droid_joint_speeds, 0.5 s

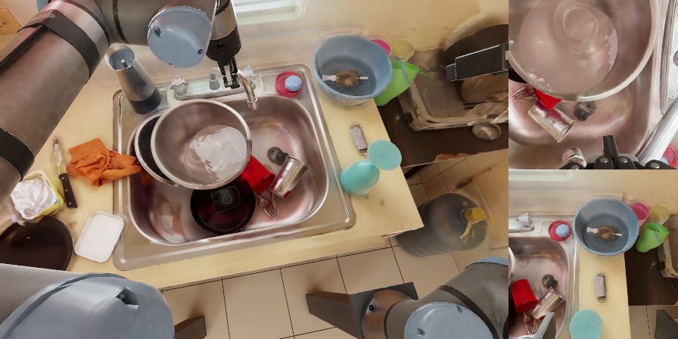R joints -72 -52 -111 -78 82 15, 369 -369 571, 50 1 -87, 1 -100 -1, 88. L joints -107 -113 -80 -76 82 -105, 580 -39 348, -1 -14 -99, 100 -3 -1, 0. Camera 146 -5 895, 36 -7 -93, -18 -98 0

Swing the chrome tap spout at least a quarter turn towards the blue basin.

[0.00, 0.00, 0.00, 0.00, 0.00, 0.00, 0.00, -0.09, -0.29, 0.37, 0.13, 0.00, -0.81, 1.00]
